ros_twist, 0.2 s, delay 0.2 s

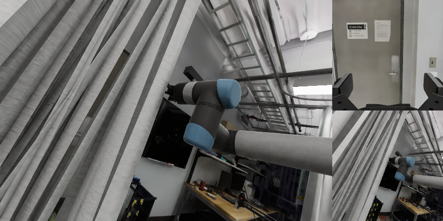R 689 20 658, 98 -18 1, -18 -98 0, 85. Camera 305 380 486, 66 -73 20, -73 -55 41

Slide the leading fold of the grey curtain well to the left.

twist: {linear: {x: 0.002, y: 0.001, z: -0.001}, angular: {x: 0.00, y: 0.00, z: 0.00}}
gripper: {position: 0.085}
